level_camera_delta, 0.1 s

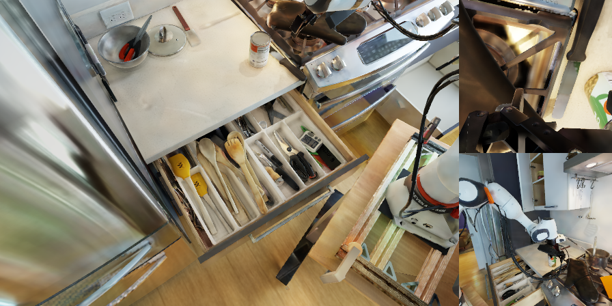R 253 739 839, -16 97 17, -74 0 -67, 88. Camera 880, 0 90 44, 100 0 0

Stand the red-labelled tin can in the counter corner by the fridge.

R461498483505502505500
